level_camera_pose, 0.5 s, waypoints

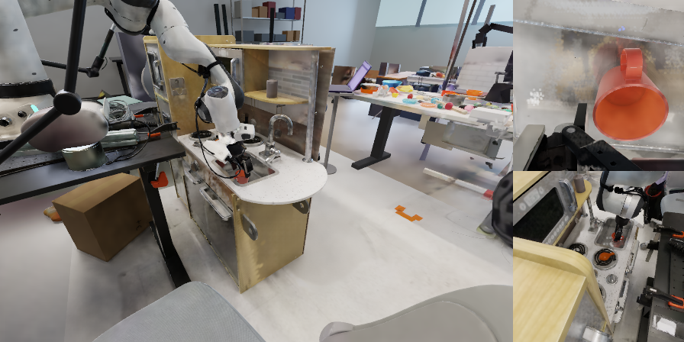R -64 474 818, 15 97 17, -69 -2 72, 79. Camera 447, 0 49 87, 100 0 0
R484619454515597517431498572079

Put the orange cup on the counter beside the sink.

R486623454517597516432500574035
